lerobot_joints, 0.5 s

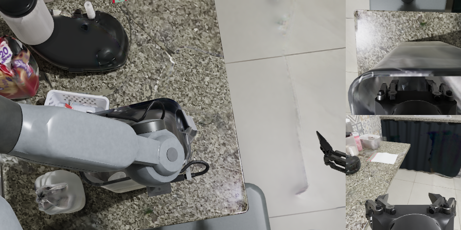R joints 44 -61 -106 139 42 -19 -16, 310 -328 243, 81 22 -54, 27 -96 2, 89. L joints 130 74 -75 -124 4 20 49, 329 50 171, 20 0 -98, -8 100 -2, 53. Camera 115 33 1337, 23 -3 -97, -14 -99 0
{"right_j1.pos": 44.0, "right_j2.pos": -60.7, "right_j3.pos": -105.6, "right_j4.pos": 139.1, "right_j5.pos": 41.7, "right_j6.pos": -18.8, "right_j7.pos": -16.3, "right_grip.pos": 100, "left_j1.pos": 129.7, "left_j2.pos": 74.2, "left_j3.pos": -74.6, "left_j4.pos": -123.7, "left_j5.pos": 4.1, "left_j6.pos": 19.6, "left_j7.pos": 48.6, "left_grip.pos": 60}

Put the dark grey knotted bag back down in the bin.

{"right_j1.pos": 44.0, "right_j2.pos": -60.7, "right_j3.pos": -105.6, "right_j4.pos": 139.1, "right_j5.pos": 41.7, "right_j6.pos": -18.8, "right_j7.pos": -16.3, "right_grip.pos": 100, "left_j1.pos": 130.6, "left_j2.pos": 73.8, "left_j3.pos": -74.8, "left_j4.pos": -123.8, "left_j5.pos": 5.2, "left_j6.pos": 20.0, "left_j7.pos": 48.9, "left_grip.pos": 73}
